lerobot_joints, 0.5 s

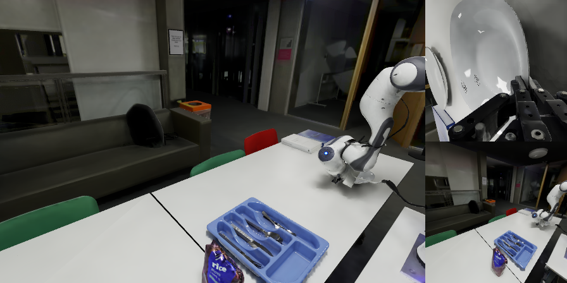R joints -22 33 1 -129 -93 132 67, 436 -316 32, -4 -79 -62, 3 62 -79, 6. Camera 83 894 654, 72 -58 -38, -62 -78 3
{"j1.pos": -21.7, "j2.pos": 33.5, "j3.pos": 0.9, "j4.pos": -128.8, "j5.pos": -93.2, "j6.pos": 132.0, "j7.pos": 66.9, "grip.pos": 6}

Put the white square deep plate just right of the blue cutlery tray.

{"j1.pos": -21.6, "j2.pos": 26.3, "j3.pos": 1.5, "j4.pos": -132.6, "j5.pos": -90.3, "j6.pos": 130.9, "j7.pos": 62.6, "grip.pos": 0}
